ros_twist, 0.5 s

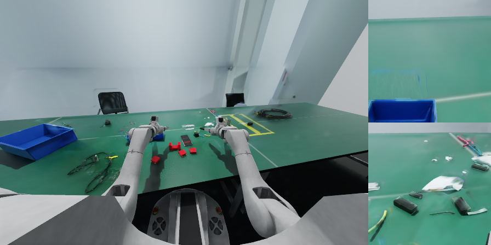R 511 -220 121, 90 0 -44, 0 -100 0, 119. L 520 220 131, 90 -2 -43, -1 -100 2, 119. Base. Camera -242 25 574, 89 0 -46, 0 -100 0

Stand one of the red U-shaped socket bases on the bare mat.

right_twist: {linear: {x: 0.000, y: 0.000, z: 0.000}, angular: {x: 0.00, y: 0.00, z: 0.00}}
right_gripper: {position: 0.119}
left_twist: {linear: {x: -0.020, y: 0.013, z: 0.003}, angular: {x: 0.00, y: -0.01, z: -0.04}}
left_gripper: {position: 0.119}
cmd_vel: {linear: {x: 0.004, y: -0.001}, angular: {z: -0.001}}
